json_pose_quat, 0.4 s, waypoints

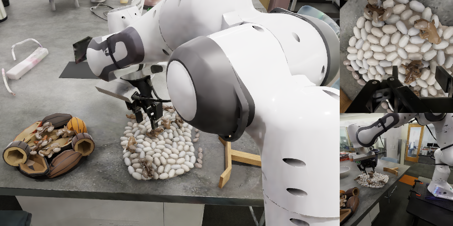R 555 260 96, -13 -15 -98, 63 75 -20, 61. Camera -124 199 717, 76 -1 -65, 0 -100 1
{"arm": {"position": [0.555, 0.260, 0.096], "rotation": [0.037, -0.343, -0.934, 0.092], "gripper": 0.061}}

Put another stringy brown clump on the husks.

{"arm": {"position": [0.550, 0.253, 0.051], "gripper": 0.053}}
